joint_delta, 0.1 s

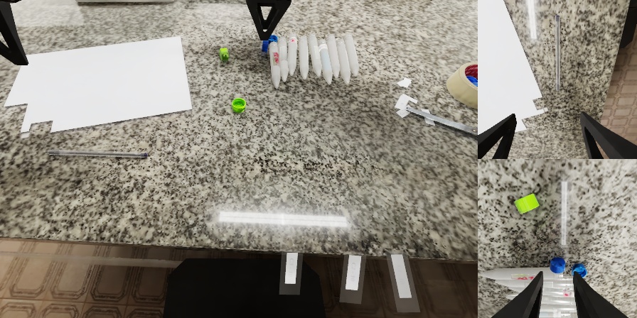R joints -108 10 117 -68 -106 35 74, 617 -19 45, 0 -1 -100, 100 -6 0, 33. L joints 136 -63 -122 121 109 -41 -88, 388 265 119, 1 0 -100, -100 3 -1, 69. Torso joints 100. Base. Camera 220 27 258, 50 0 -87, 1 -100 1

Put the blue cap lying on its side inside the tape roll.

R500500502501498499496501 L500500500500500500500501 B500500500
